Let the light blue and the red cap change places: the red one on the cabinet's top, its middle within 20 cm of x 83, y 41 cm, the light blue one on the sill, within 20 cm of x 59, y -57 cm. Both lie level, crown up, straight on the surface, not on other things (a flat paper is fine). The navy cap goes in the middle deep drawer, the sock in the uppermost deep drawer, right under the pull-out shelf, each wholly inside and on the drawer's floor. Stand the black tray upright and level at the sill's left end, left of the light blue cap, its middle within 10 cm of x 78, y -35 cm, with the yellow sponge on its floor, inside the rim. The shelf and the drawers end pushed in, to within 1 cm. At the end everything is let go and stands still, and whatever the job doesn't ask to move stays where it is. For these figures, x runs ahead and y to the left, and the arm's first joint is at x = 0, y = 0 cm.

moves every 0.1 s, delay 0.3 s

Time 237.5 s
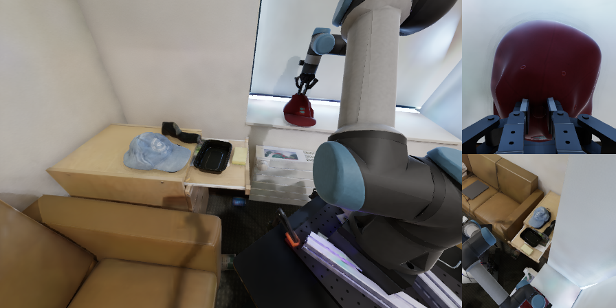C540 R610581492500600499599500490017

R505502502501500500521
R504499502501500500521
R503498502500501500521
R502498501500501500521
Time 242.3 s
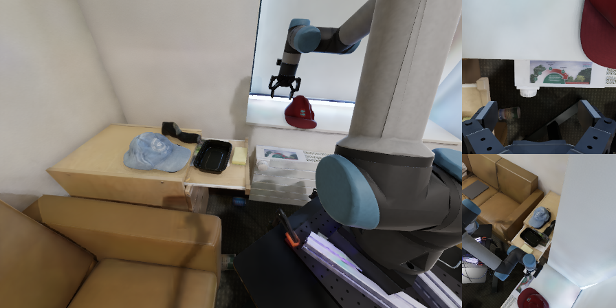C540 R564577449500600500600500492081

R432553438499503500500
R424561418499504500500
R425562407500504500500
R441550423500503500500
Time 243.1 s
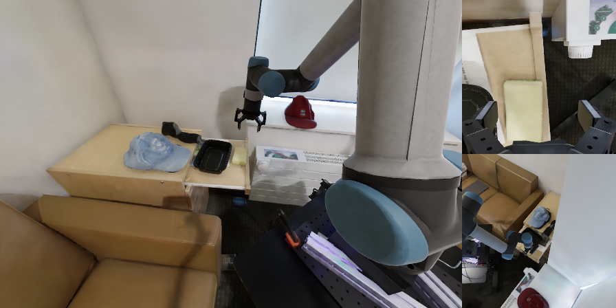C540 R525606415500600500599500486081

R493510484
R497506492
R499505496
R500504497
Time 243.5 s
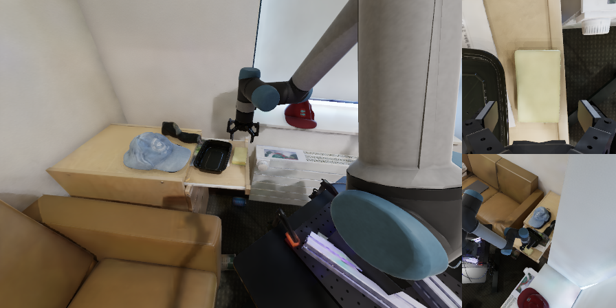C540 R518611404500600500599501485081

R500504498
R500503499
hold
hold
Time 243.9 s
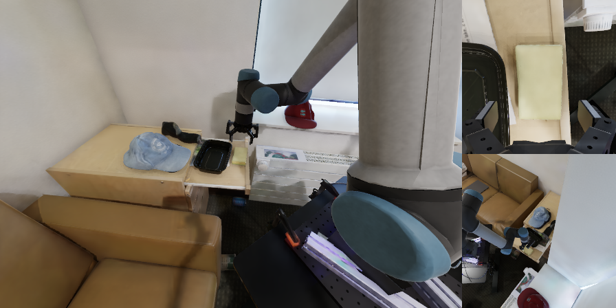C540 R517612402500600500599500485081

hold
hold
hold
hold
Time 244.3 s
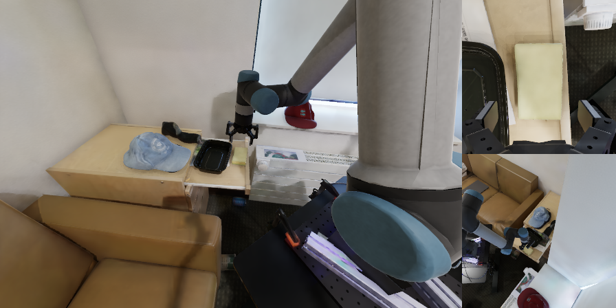C540 R517613402500600500599500485081

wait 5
R502504502500500503500
R503510503501500505500
R504516504501500508500
R505521504502500510500
R506522504501500511500
R506523504502500511500
R506524503501500511500
R506524503502500511500
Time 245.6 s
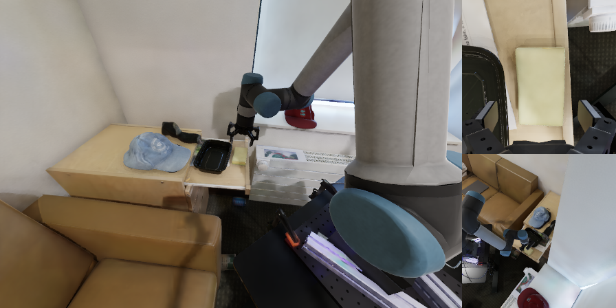C540 R518616403494600501599506485081

R506524503501500511500
R506523503501500511500
R505519502501500509500
R503518501501500506500
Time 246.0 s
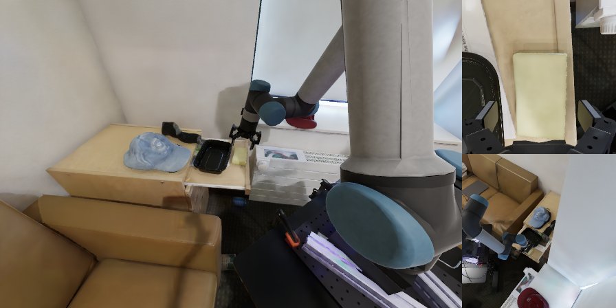C540 R519621405485599502598515485081

R501516500500500504500
R500516499
R499516498
R499515499
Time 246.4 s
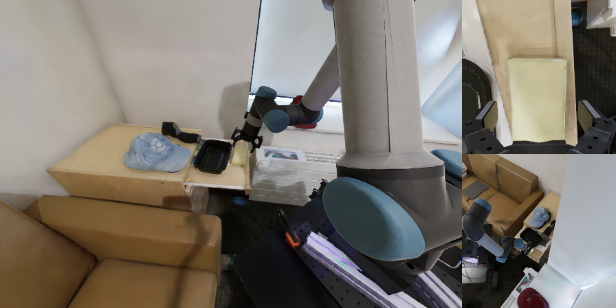C540 R520625406478597503596523485081

R499514499
R499511500
R499510500
R499509500
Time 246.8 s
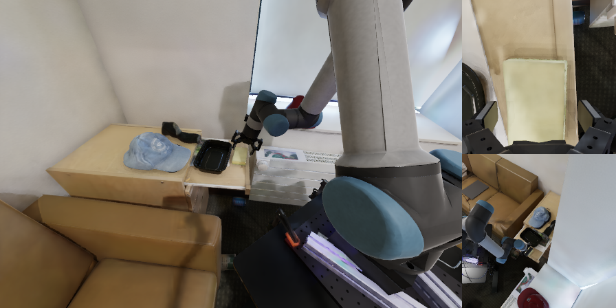C540 R520629405476597503596524485081

R499509499
R499509499
R499508499
R499508499
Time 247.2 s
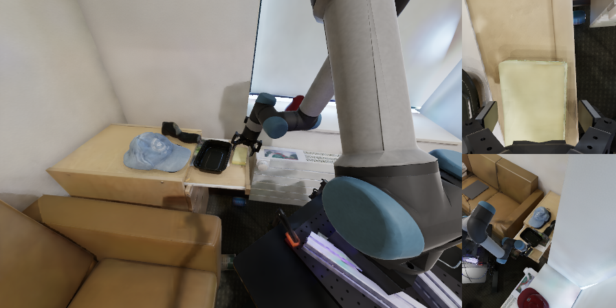C540 R520631406476597503596524485081

R499507499
R499506499
R499504499
R499503499
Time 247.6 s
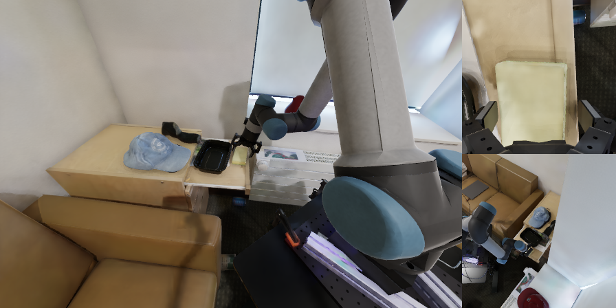C540 R520633406476597503596524485081

R500502499500500498500
R501501499500500496500
R502500499499500495500
R503500498499500494500
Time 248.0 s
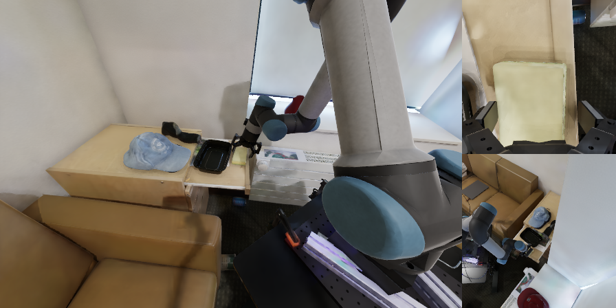C540 R520634406476597503596524485081

R504499498499500493500
R505498499499500493500
R505496500499500492500
R505496500499501493500
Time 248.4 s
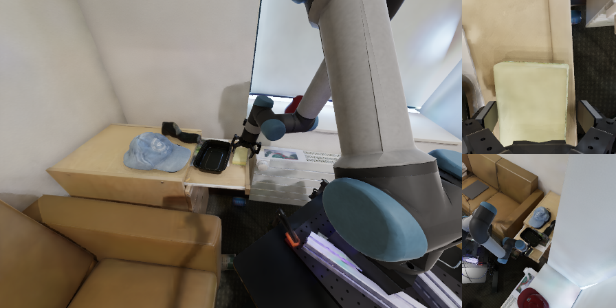C540 R520634405480598503597521485081

R505496501498501488492
R505497501498500483492
R504497501498500485492
R503497501499500488490
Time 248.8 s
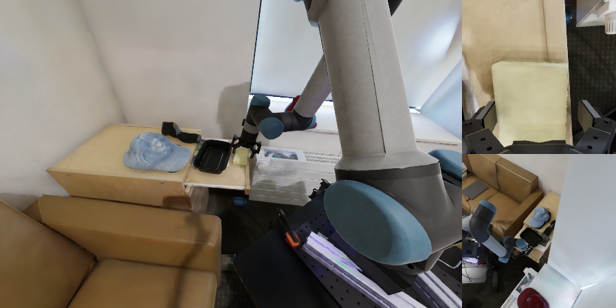C540 R521634405486599501598514485081

R501496501499500493460
R501496501500500496460
R500497501500500498460
R500497501500500499460
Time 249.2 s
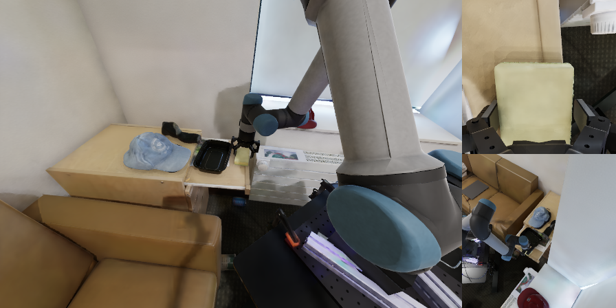C540 R522635405497600500599503485073

R500497501500500500460
R500498501500500500460
R500498501500500501460
R500499501500500501460
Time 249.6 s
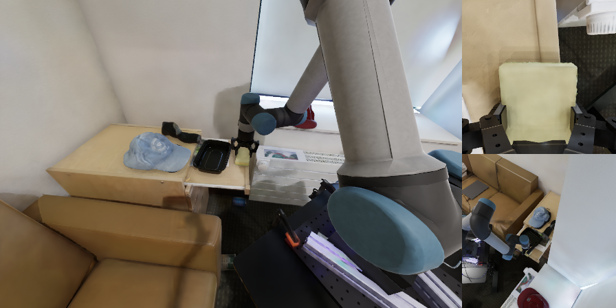C540 R523634405500600499599499485055

hold
hold
hold
hold
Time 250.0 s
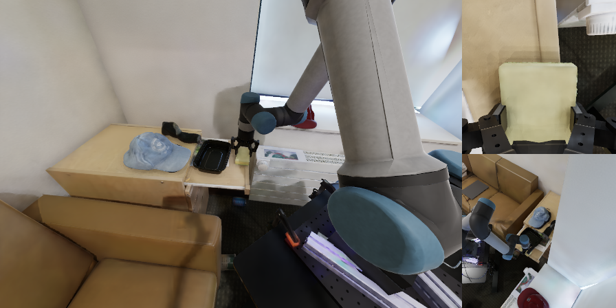C540 R523634405500600499599500485054

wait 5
R500480499
R500458499
R493441498
R485429497
R469431494500501500490
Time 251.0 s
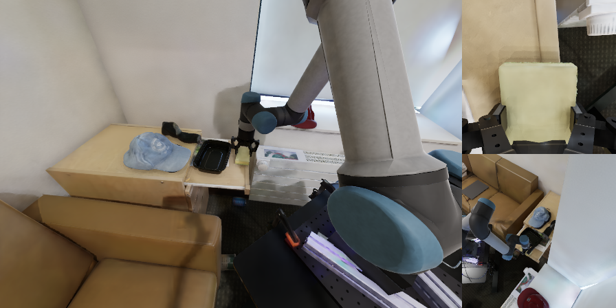C540 R523633405500600499599500485054

R454436492500502500490
R442441491
R434444490501503500490
R430446489501503500490
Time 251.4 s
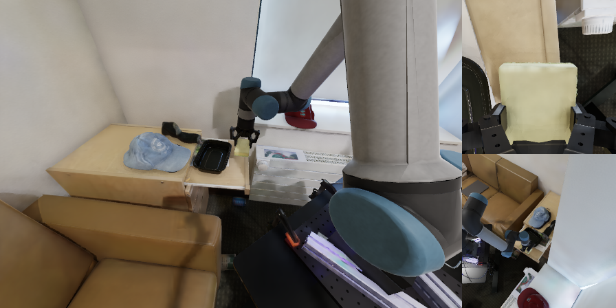C540 R519618404500600499599500484054

R428447489501503500490
R445459491
R462471494
R478483497
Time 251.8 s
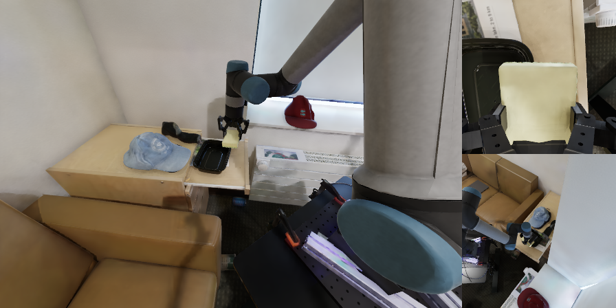C540 R505605402500600499598500482054

R488490499
R494494500
R497496500
R499498500
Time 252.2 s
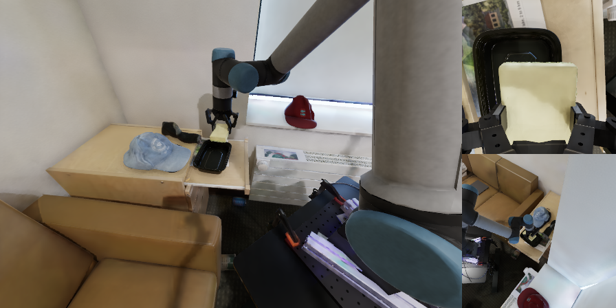C540 R494597400500600500598500481054

hold
hold
R502501500
R502502500
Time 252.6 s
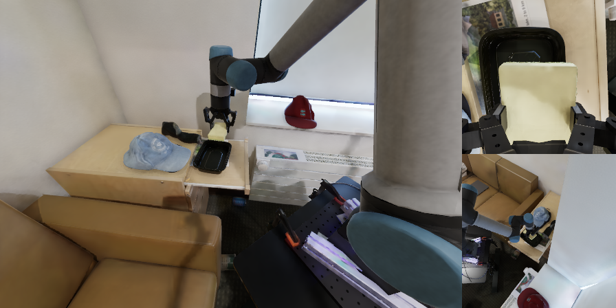C540 R493596400500600500598500481054

R502502500
R502502500
R501501500
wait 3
R498506500
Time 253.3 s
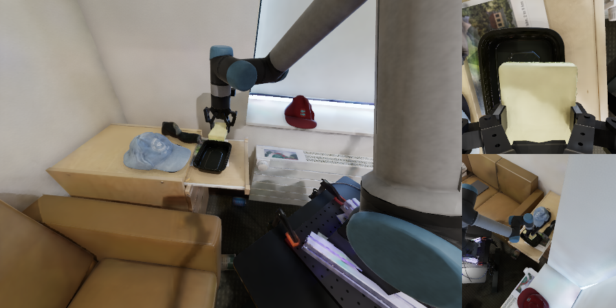C540 R493596400500600500598500481054

R496512499
R494517499
R493522498
R492524498
R492525497
R493522498
R492522498
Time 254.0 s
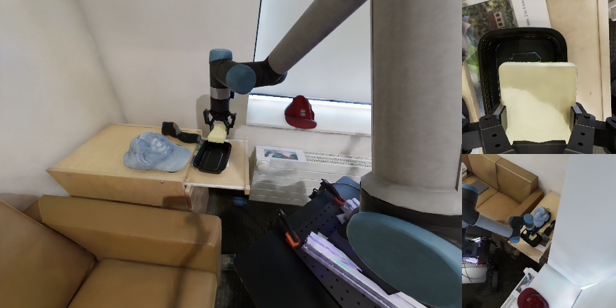C540 R492599400500600500598501481054

R492522498499499499490
R491523498
R491524498
R491525498
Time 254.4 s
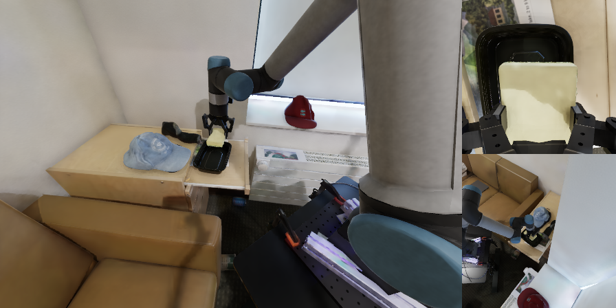C540 R491604400500600500598500481054

R491526498
R492522498
R493522498
R493522499
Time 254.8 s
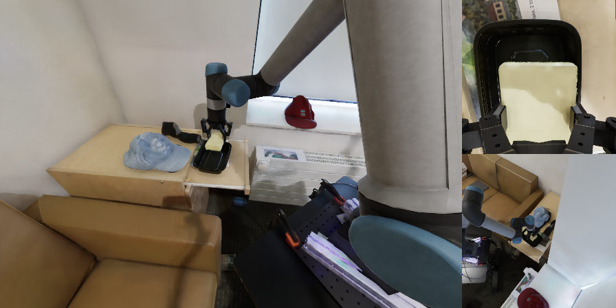C540 R489609399500600500598500481054

R494524499
R494525499500499500490
R494526499
R494526499
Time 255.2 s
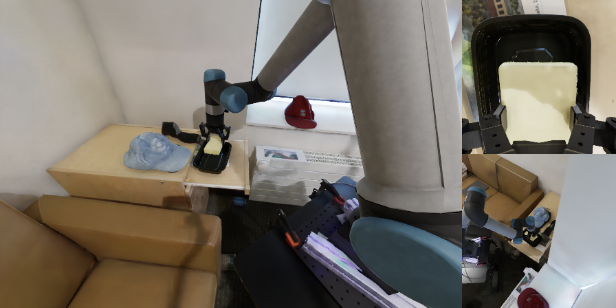C540 R488614399500600500598500482054

R494522499
R495523499
R496523499
R497525499
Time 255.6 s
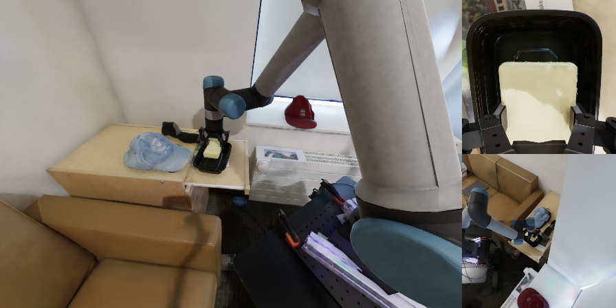C540 R487619399500600500598500482054

R498526499
R498527499
R498527499
R498523499
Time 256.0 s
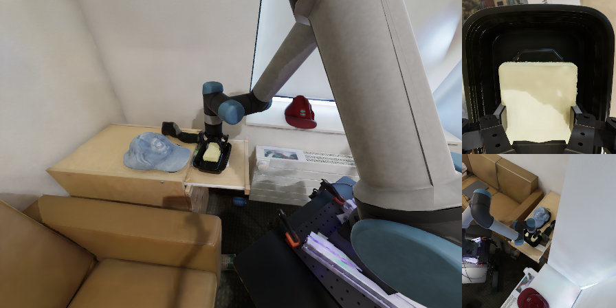C540 R486625399500600500598500482054

R498517499
R498511499
R498507499500500500521
R498504499500500500521
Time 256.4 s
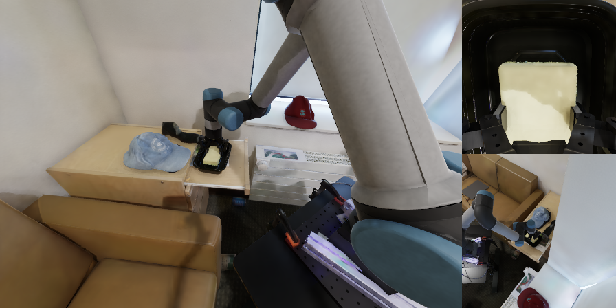C540 R486630399500600500598500482054

R498503499500500500521
R499502499500500500521
R499501500500500500520
R500500500500500500505
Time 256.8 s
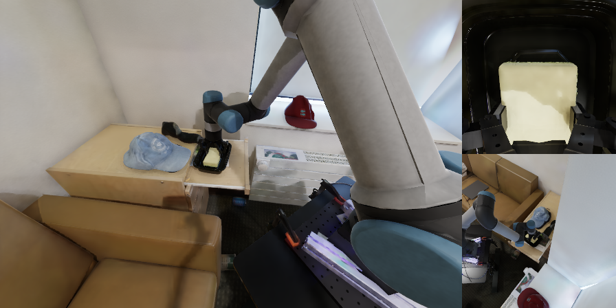C540 R486632399500600500598500482054

hold
hold
hold
hold
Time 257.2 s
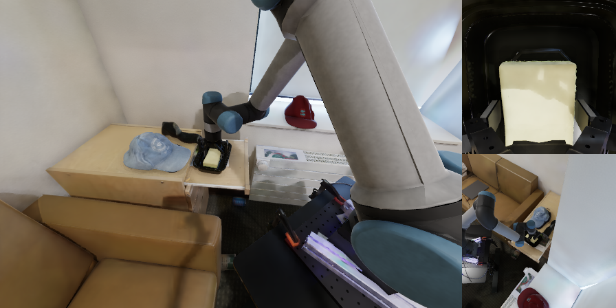C540 R485633398500600500598500482075

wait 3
R501479500
R502459500
R515452496501500505486
R528451492502500510486
R532462491502500512471
R531472491502500512471
R528480492502500511479
R524485494502500509485
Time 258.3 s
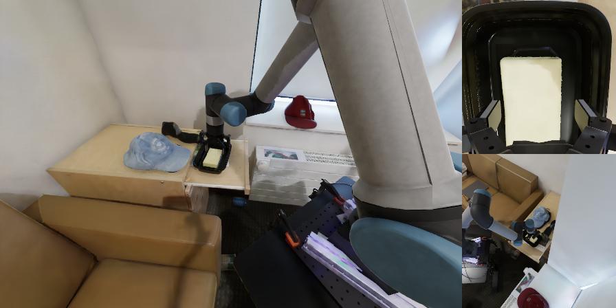C540 R488623398497600500598503482071

R521488495502500508493
R518489495502500507500
R516491496502500506500
R514492496502500506485
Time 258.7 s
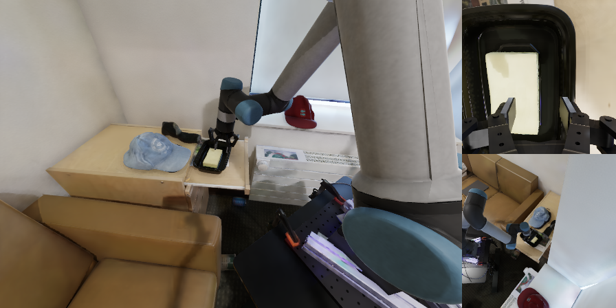C540 R495618396488599501598512482046

R513493497501500505485
R512493497501500505485
R511493498501500505490
R510494498501500504494
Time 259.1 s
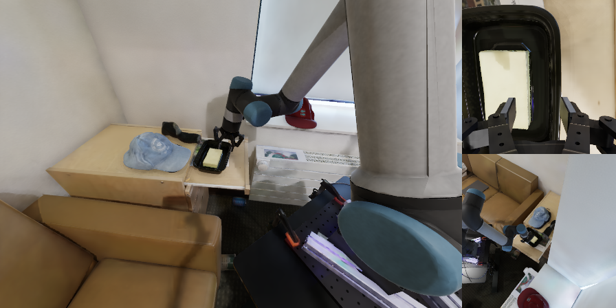C540 R499616394483598503597517483046

R509494498501500504500
R508495499501500503500
R507495499501500503500
R506495499501500503500
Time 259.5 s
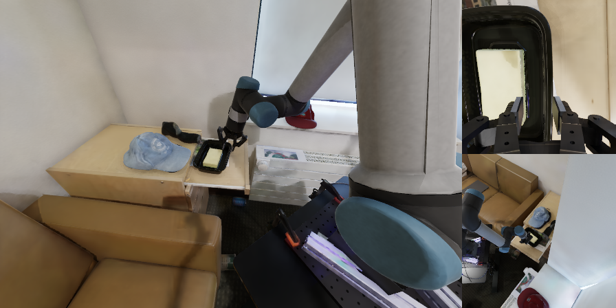C540 R502615394479598503596521483031

R505496499
R505496499
R505496499501500502500
R504496499
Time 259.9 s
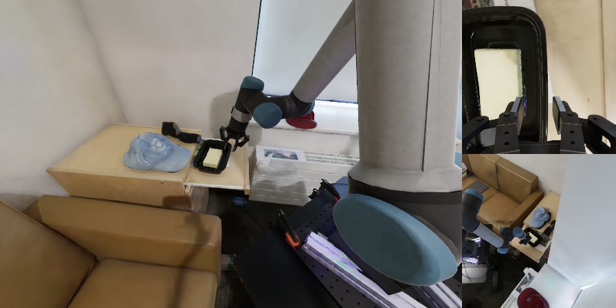C540 R504614393477597503596523483031

R504496500
R503497500501500502500
R503497500
R503497500
